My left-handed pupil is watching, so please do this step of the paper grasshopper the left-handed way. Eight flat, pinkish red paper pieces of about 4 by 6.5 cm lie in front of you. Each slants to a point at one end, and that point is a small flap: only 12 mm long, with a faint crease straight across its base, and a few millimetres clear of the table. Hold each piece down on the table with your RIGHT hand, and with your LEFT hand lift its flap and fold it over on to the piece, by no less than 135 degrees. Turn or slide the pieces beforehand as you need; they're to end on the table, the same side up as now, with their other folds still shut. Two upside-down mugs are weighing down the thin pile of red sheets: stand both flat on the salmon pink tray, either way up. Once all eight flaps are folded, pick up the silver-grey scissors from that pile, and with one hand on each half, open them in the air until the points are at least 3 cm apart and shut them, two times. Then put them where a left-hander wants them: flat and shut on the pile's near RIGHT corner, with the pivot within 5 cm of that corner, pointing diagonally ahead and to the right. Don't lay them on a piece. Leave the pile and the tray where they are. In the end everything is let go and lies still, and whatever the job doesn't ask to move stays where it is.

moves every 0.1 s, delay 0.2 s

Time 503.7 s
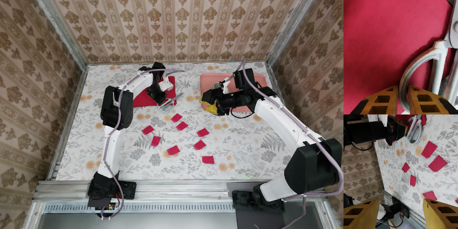C560 R527664354422559521557581485049 L478713392511599511571500430009

L499501500500499500514
L499501500500499500512
L499500500500499500510
L498500500
hold
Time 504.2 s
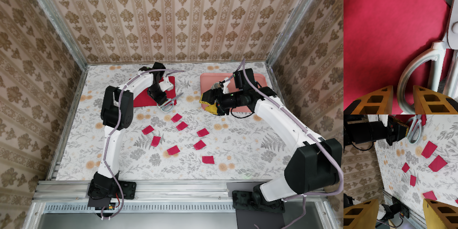C560 R527664354422559521557581485049 L478713392511599511571499430020

hold
L498494500
L498488500
L498475500
L498463500
L499452501
L499447500
L485455488499500500510
L471464478498500501510
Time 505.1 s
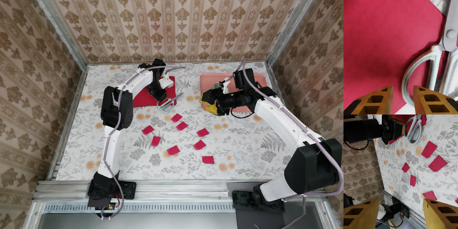C560 R527664354422559521557581485049 L478707394511599513572501430020

L460468469498501501505
L466468479
L467466484502502499510
L468468485503503498510
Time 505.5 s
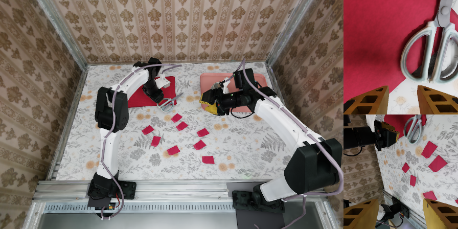C560 R527664354422559521557581485049 L472703388509599509573500431030

L465471479502503499505
L472471485503503498500
L477470489504504497500
L482473490504504497500
